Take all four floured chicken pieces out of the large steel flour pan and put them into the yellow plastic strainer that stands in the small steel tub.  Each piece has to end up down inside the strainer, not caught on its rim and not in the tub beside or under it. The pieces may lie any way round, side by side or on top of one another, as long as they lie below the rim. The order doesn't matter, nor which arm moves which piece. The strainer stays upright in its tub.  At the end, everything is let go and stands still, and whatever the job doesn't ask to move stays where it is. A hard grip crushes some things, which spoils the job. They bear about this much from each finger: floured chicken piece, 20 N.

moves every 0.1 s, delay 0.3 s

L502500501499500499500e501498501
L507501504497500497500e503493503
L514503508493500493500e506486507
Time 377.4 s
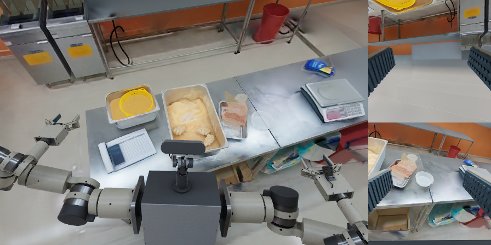C556 R635689337502537593596474508077e671708246 L376690386503537593400499503077e328702314

L521505512489500490500e510480512
L527507516486499488500e514475516
L533509519484497485500e518472520
L539512523482495483500e524471526
L545516526480493482500e530472531
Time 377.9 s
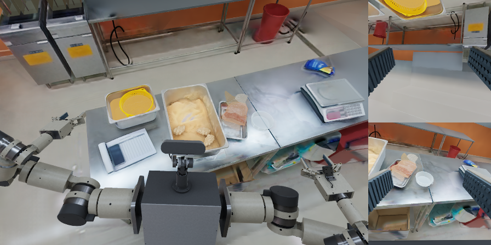C556 R635689337502537593596474508077e671708246 L384691390508549587401512502077e332695318

L551520529478490482500e537473536
L554525532477487482500e543477540
L558530533477485482500e547484542
L562535533477482482500e553491544
L563540532478480484500e557498543
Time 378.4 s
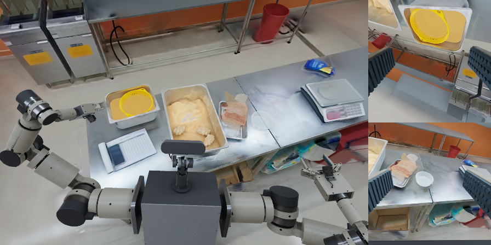C556 R635689337502537593596474508077e671708246 L409700403518574565412541478077e348681334

L566544531479479486500e562505541
L565546528482478488500e562513537
L567549524484478489500e562520532
L565549518485478489500e560524526
L564548514487480490500e558527520
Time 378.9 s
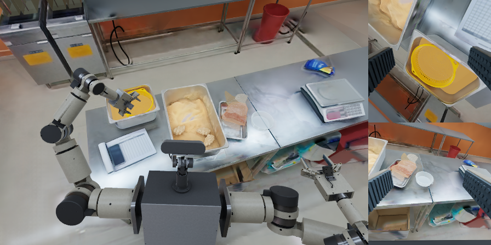C556 R635689337502537593596474508077e671708246 L444720420525589538445545430077e379679355

L559544509489482492500e554529513
L555539503491484493500e549529508
L551535499493486493500e542527504
L544529497494488494500e535524500
L535522496495491495500e529519498
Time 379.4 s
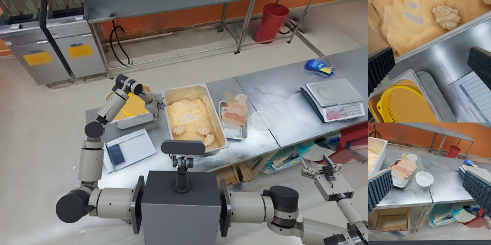C556 R635689337502537593596474508077e671708246 L479745427530592525485531406077e410692366

L525515497497494497500e520514498
L514508497498497498500e511507498
L505503499e502503500
hold
hold
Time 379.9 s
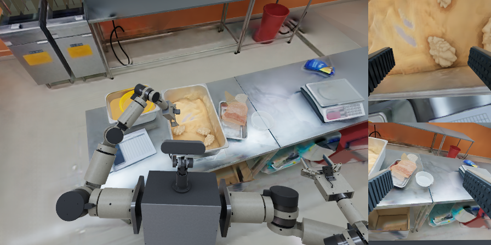C556 R635689337502537593596474508077e671708246 L498757425534591523505522403077e426702365

hold
hold
L500503500500499501500e499500500
L500512499498497501500e502503500
L500523499496495501500e506509501
L500531500494493501500e510514501
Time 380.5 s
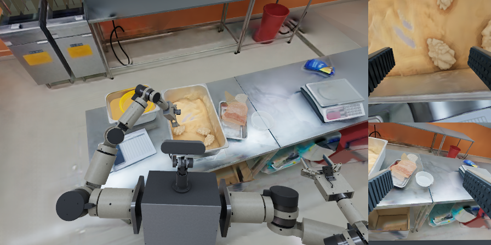C556 R635689337502537593596474508077e671708246 L499757425534591522506522403077e427703365

L500534500494492501500e512517500
L499535501495492501500e511518500
L501532500495493501500e511518500
L501527500496494501500e511515499
L500521501498495501500e507509499
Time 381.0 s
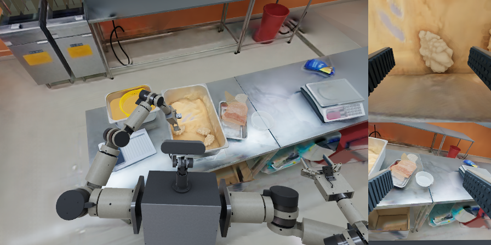C556 R635689337502537593596474508077e671708246 L499771425530594518517513402077e431709365

L499513501499497501500e504505499
L500505500e502501500
hold
hold
hold
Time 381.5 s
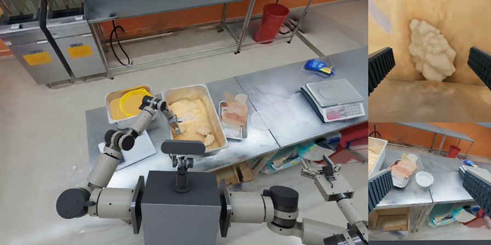C556 R635689337502537593596474508077e671708246 L499782425528595516525509404077e435716365

hold
L502508501e502503500
L504522503e506508499
L503525503501499501500e506508499
L501513502e505502499
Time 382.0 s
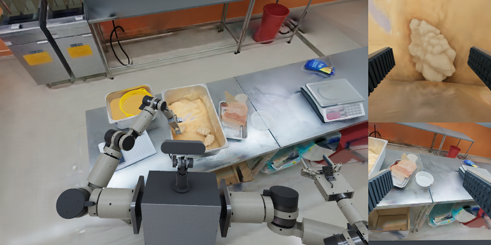C556 R635689337502537593596474508077e671708246 L500783425528595516526509404077e435716365

L500502500
hold
hold
hold
L500500500500500500495
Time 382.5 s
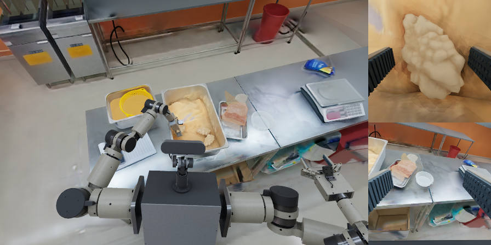C556 R635689337502537593596474508077e671708246 L501790426527595517526510404077e437719365

L500500500500500500495
L500500500500500500489
L500500500500500500489
L500500500500500500489
L500500500500500500489
L500500500500500500489
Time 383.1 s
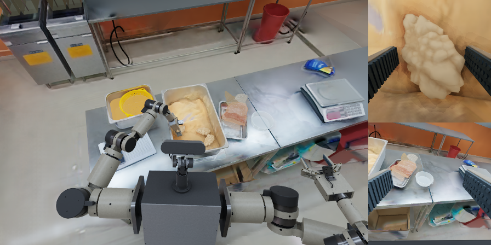C556 R635689337502537593596474508077e671708246 L501790426527595517526510404068e437719365

L500500500500500500489
L500500500500500500489
L500500500500500500495
L500500500500500500495
L500489501500500500495
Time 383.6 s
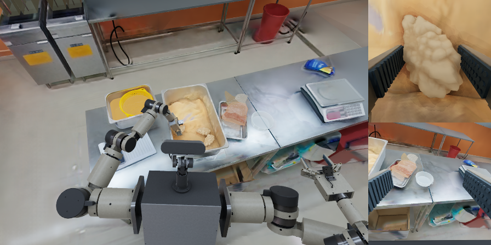C556 R635689337502537593596474508077e671708246 L501790426527595517526510404058e437718365

L500477501501499499505
L500462505504498498500
L501451508506498497500
L502448511509497496500
L502448514510496496500
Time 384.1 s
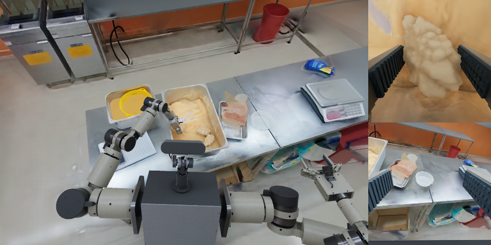C556 R635689337502537593596474508077e671708246 L500783427527594519527511405058e436714364

L503448515510496496500
L503450518511496496500
L503451518510496496500
L503451519510496495500
L502472511506498497500
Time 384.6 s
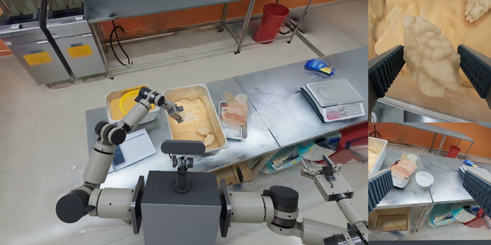C556 R635689337502537593596474508077e671708246 L502755435533587537535525410057e429695362

L500494502
hold
hold
L482502512500498501500e495504505
L435511540500495505500e477510515
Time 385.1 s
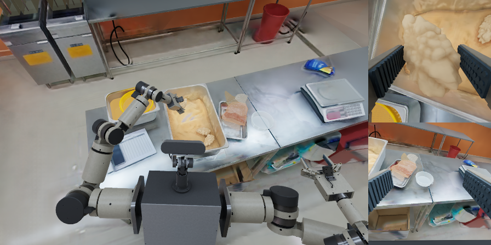C556 R635689337502537593596474508077e671708246 L503740440535581548540533415057e428690360

L384526560500492510500e457517523
L351541558498490513500e445523524
L357547539495491513500e448525519
L403535518495494509500e468518510
L464514505498497503500e488507503
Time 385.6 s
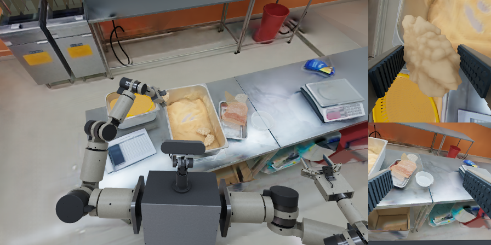C556 R635689337502537593596474508077e671708246 L467748460521584550543538418057e417695366

L495503501
hold
hold
hold
L491517504e493508502
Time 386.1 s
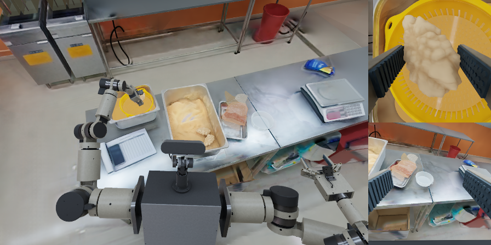C556 R635689337502537593596474508077e671708246 L434759468509587548545539420057e404702372

L469554512499501500500e479527507
L452581513e471540508
L458569506498499500500e476534505
L482531499e492515502
L496506499
hold
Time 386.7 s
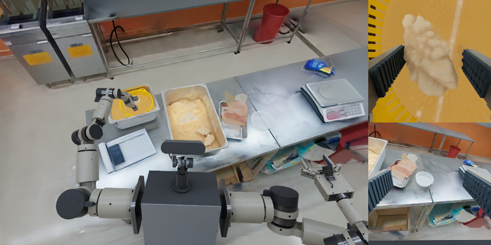C556 R635689337502537593596474508077e671708246 L421783473509588547544539419057e396712374

hold
hold
L500499500500500500519
L500498500500500500519
L500490500500501501514
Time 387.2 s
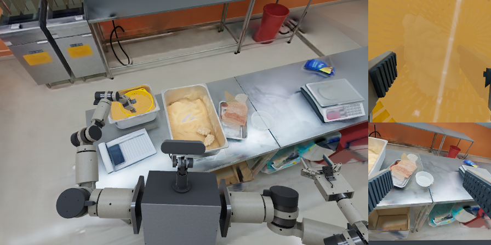C556 R635689337502537593596474508077e671708246 L418787473509588546545538419057e394715374

L501482500500502501500
L501469500502507502500
L501459499503510504500
L501455497503513504500
L502456496504516505500
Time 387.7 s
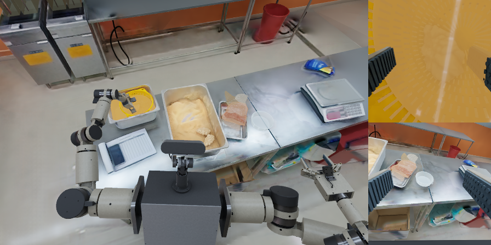C556 R635689337502537593596474508077e671708246 L418781473509588546541539418075e394712374

L502456495505517506500
L503456493504517506500
L504457492504516505500
L504457491504516505500
L505458488504517506500
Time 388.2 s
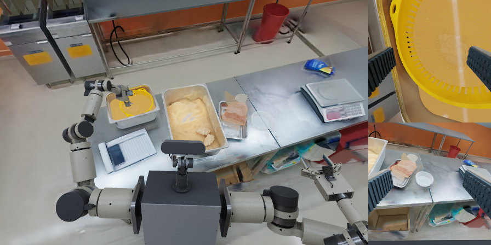C556 R635689337502537593596474508077e671708246 L419758470514586549512548413075e390699370

L506458486504517506500
L506459484504516505500
L507460483504517505500
L504477490503510503500
L501495499
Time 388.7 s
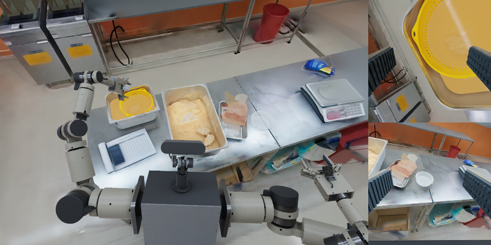C556 R635689337502537593596474508077e671708246 L422735463521584550479554418075e388690366

hold
hold
hold
L508502501501502502500e506501502
L531508505504510507500e517501504
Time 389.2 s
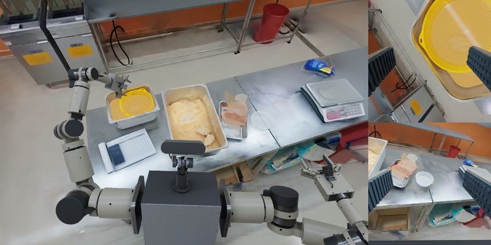C556 R635689337502537593596474508077e671708246 L423727460524583550468555423075e388686364

L562516507508520512500e531502506
L588526502511529517500e541505506
L612536493513537520500e551508504
L628545479515541520500e557511501
L636553460516544520500e559514497
L632557441515545518500e557517493
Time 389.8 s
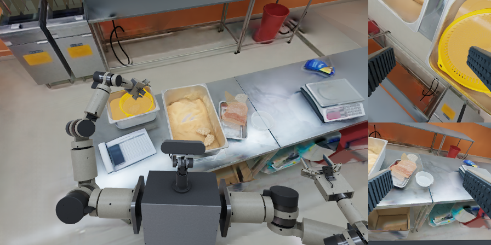C556 R635689337502537593596474508077e671708246 L455735461526580554432555451075e401687365

L625560425514545515500e554519489
L604557418513540511500e546518487
L585550418511535508500e539516486
L558537433507526506500e529513488
L532523458504515503500e517508492
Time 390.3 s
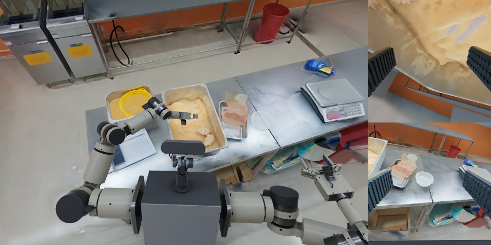C556 R635689337502537593596474508077e671708246 L524764431546574549412530536075e430695361

L511509484501505501500e506503497
L501501498
hold
hold
hold
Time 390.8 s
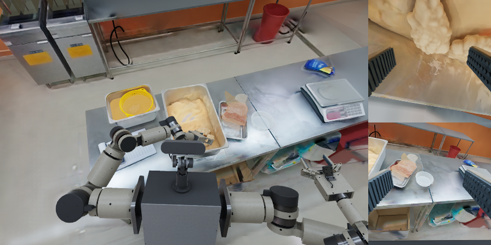C556 R635689337502537593596474508077e671708246 L545777407555573539427520565075e442701356

L504511503e506511500
L511528506499499501500e516531499
L513530503e517534497
L507515499e508516498
L501504499
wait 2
